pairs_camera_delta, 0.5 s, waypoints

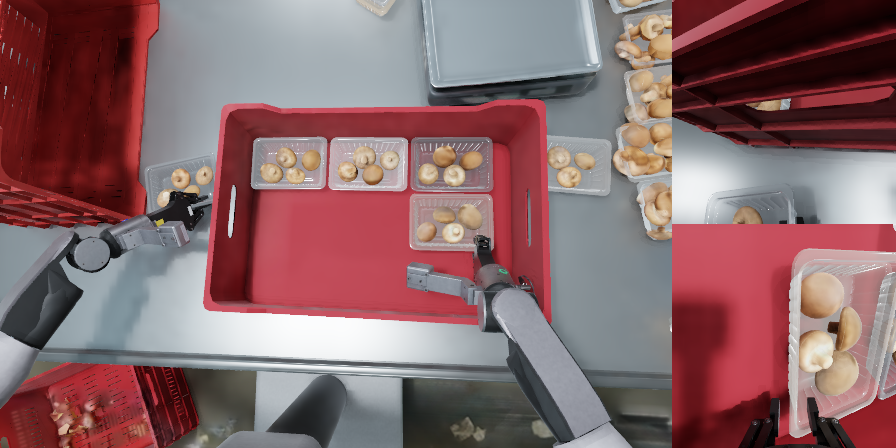R 285 51 865, 17 -30 94, -1 -95 -30, 26. L -295 -51 960, 61 -40 68, 22 91 34, 7. Camera 937, -12 -17 -98

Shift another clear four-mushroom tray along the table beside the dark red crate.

R: position x=-7 y=-31 z=-70 rotation rx=-8.3 ry=+8.9 rz=-19.6 grip=+1 | L: position x=-16 y=+93 z=-29 rotation rx=+3.3 ry=+4.6 rz=+24.9 grip=-3
